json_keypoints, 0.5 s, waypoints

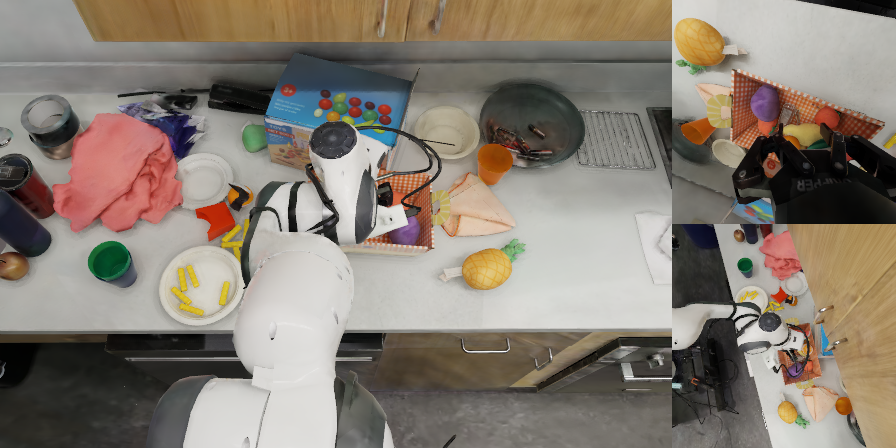R 668 -86 116, 16 -16 -97, -28 94 -20, 68. Camera 157 -56 1073, 46 2 -89, 4 -100 0
{"arm": {"points": [648.6, -67.6, 232.5, 680.2, -127.7, 124.2, 655.4, -45.1, 106.9]}}

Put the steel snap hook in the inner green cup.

{"arm": {"points": [650.1, -67.9, 229.8, 681.1, -126.5, 121.4, 657.6, -47.6, 104.6]}}
